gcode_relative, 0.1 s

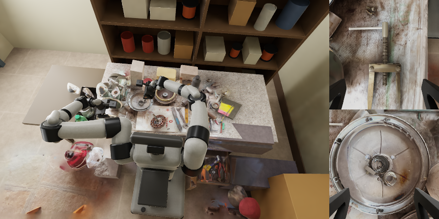R 485 139 129, 1 52 -86, 100 -3 -1, 69. L 323 354 122, 2 -37 -93, -100 -1 -2, 82. Camera -199 -32 1178, 48 2 -88, 7 -100 2

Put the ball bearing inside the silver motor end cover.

T1 G91 G1 X0.1 Y0.0 Z-2.1 A0.1 B0.1 C-0.2 S69.8
T2 G91 G1 X0.0 Y0.0 Z0.0 A0.0 B0.0 C0.0 S82.6
